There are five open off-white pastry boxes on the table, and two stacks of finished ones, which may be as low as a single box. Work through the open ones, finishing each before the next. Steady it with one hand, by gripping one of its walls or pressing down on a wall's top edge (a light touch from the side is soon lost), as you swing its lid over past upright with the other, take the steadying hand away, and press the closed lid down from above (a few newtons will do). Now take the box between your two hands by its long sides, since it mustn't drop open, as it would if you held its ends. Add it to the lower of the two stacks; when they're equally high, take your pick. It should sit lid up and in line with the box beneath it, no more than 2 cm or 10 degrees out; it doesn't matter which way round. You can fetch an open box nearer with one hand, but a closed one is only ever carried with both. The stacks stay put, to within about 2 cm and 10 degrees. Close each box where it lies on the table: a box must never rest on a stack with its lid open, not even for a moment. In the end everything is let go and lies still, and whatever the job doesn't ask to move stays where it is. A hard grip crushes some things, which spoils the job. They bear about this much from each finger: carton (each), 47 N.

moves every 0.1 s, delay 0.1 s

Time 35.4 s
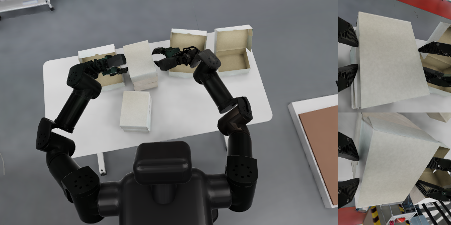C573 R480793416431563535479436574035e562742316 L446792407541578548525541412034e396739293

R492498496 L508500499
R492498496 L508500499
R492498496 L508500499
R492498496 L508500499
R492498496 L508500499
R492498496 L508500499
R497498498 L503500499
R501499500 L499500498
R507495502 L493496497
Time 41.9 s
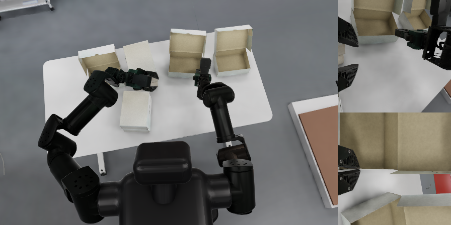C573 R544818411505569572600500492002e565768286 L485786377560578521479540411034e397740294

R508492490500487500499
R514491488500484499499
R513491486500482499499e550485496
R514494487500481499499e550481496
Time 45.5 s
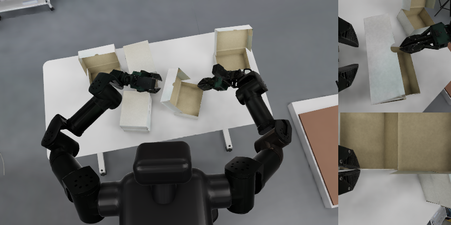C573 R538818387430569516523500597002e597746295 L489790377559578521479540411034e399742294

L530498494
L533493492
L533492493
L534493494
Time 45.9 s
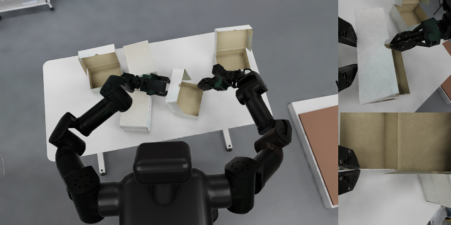C573 R538818387430569516523500597002e597746295 L501791373559578521479539410034e405745297

L535493493
L532497494
L529500495
R501500499500500500514 L522502495
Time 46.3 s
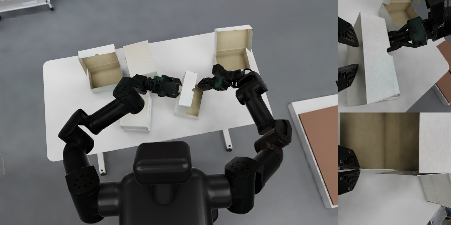C573 R538818387430569516523500597002e597746295 L513790370559578521479540411034e412746300

R501500499500500500507 L515503497
R506495499500500501512 L508503499
R510489499500500501508 L505503499
R518480498501500500511 L504503500
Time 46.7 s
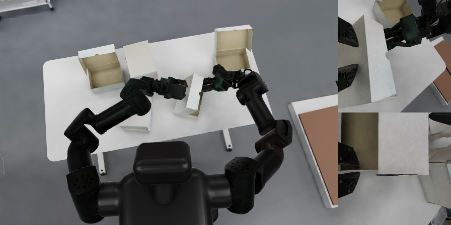C573 R539818386430569516523501597011e598746295 L520791368560578520479540411034e417747301

R523473498501500500507 L505504499
R524474498 L505504499
R524476496503500500500 L508513498
R525476492505500499500 L512522498
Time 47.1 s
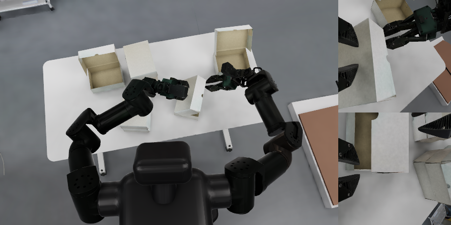C573 R548809384430569516523500597019e605741291 L522792368560577521479540411034e419748301

R519483495504500499500 L510519496
R510495492508500498507 L508522497
R504503488512500497507 L508526499
R503505487508499498505 L505522496
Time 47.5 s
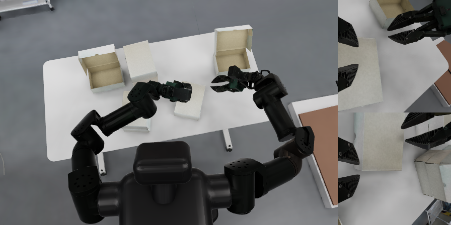C573 R554805381432569524524490597022e612737284 L526801368560577521479541411034e422750300

R501508487508499497506 L502518498
R501509489512500497505 L501517501
R500510485511499497500 L500519499
R500507490505499498500 L500511499
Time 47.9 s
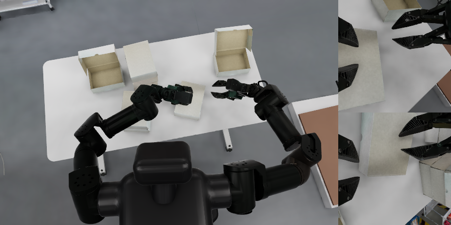C573 R555809377436569534523475594029e617735276 L528808367560578521479540411034e424753299

R499503493505500499505 L500507499
R500502495507500498505 L500505500
R500505492505499498500 L499506500e498497502
R499503494505499499500 L499505500e497496503
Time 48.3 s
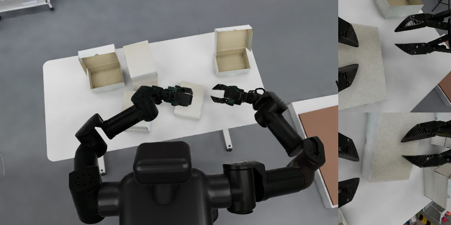C573 R555812374438568540522466592033e619734272 L528811367560577521479540411034e424753298

R499503494505500499500 L497505501
R499504493505500499500 L497507501
R499503494505499499500 L496508500
R499502496 L496507500
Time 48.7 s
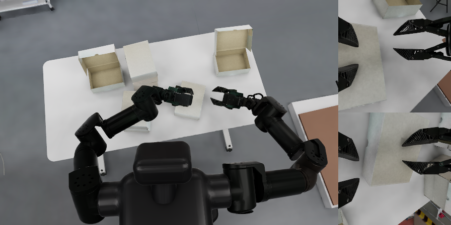C573 R555814372440566545521459589034e620733270 L529812367561577521479541411034e424753299

L496507499
R499497501 L495507499
R499497501 L495507499
R499497501 L496507499
R500498501 L496507499
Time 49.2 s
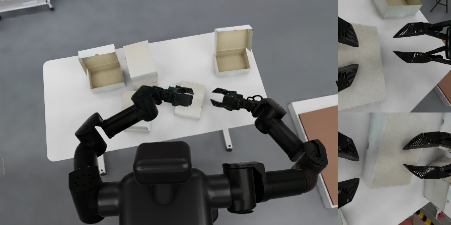C573 R555814371440566545521458588034e620733269 L529812367561577521479541411034e424753299

R500498501 L495507499
L495507499
L496507499
L496507499
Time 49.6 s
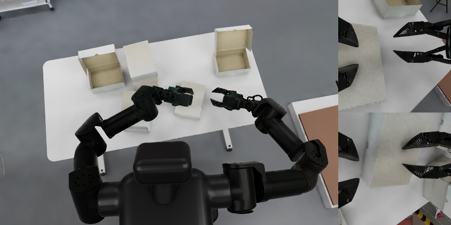C573 R555814371439565545521458588034e620732269 L529812367561577521479541411034e424752299

L495507499
R496504495501500499500 L484498502
R492508491502501499500 L473488505497499501500
R493509490 L477489507
R495509490 L477492510499499500500
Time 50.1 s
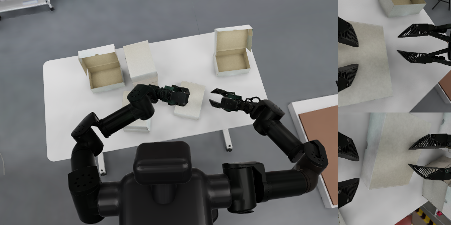C573 R553815370440565547521456587034e621732268 L523810368560578519479538410034e420751299

R495508492501500499500 L469499506498500501500
R493509490502500499500 L462500510498499501500
R491511487 L469511509
R490513486502500499500 L473523508499500501500
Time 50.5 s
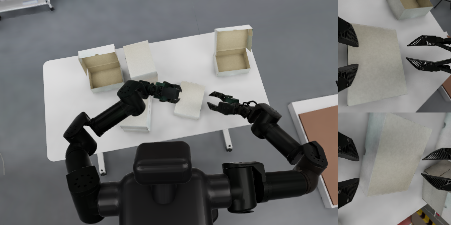C573 R551817368441564549521454586034e621733267 L514809370559579517478536409034e415749298

R493509490 L483519503
R492507491 L494518501
R492505496 L503520500
R488505496 L507520497
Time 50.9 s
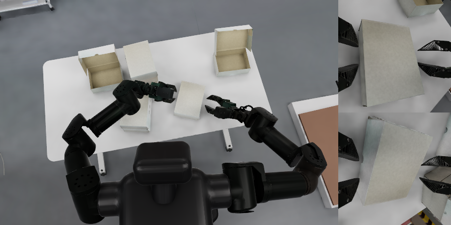C573 R548820364442564550520452585034e620734266 L507817373559579516478535409034e414750297

R488504498 L510512497
R488501500 L510505498
R490500501 L508502498
R491495500 L505497498
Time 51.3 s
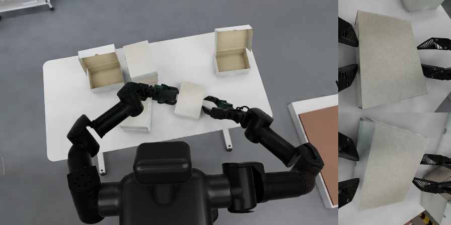C573 R544822364442564550520452585034e619736266 L510822372558580516478535409034e417751297

R490491499 L506492496
R481478495 L497478493
R473465492 L489466490
R473467493502499502500 L489469492
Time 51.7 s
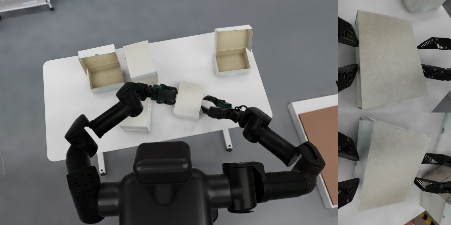C573 R543820364444566550520453586034e620735267 L509820371557580516478534408034e415751297

R478478493502499502500 L493479493
R484488494 L500489493
R489493497 L505494496
R492495498 L507496496
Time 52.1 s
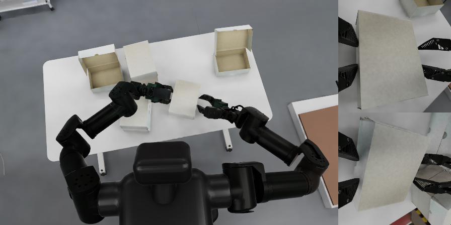C573 R537811362444565551520451585034e621732267 L503812370557580517479535409034e408748295

R492495498 L507496496
R492495498 L507496496
R492495498 L507496496
R492495498 L507496496
R492495498 L507496496
R477482494500497502500 L492482490500500498500
R462468490500496502500 L476469485500498498500
R453458490501495503500 L467463485500497499500
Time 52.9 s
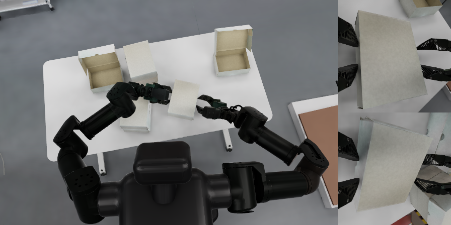C573 R536811361444566550520452585034e621732267 L501810368558580517479534408034e406748294

R453458489501494503500 L468463483500498499500
R453459489501494503500 L468463483500498499500
R453459489501495503500 L467464483500498499500
R455468489501495502500 L470473485501498499500
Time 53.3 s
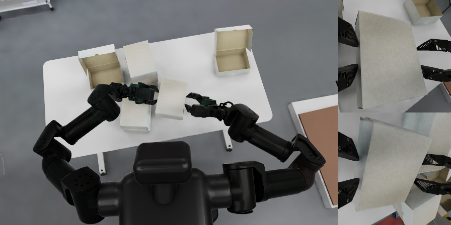C573 R518795358441566547515452587034e618735271 L484794363557580520485534407034e391741286

R456476489502495502500 L471481486501498499500
R461482489501496503500 L476487486
R460486488500496503500 L476491487500499499500
R458490488500495502500 L473494486
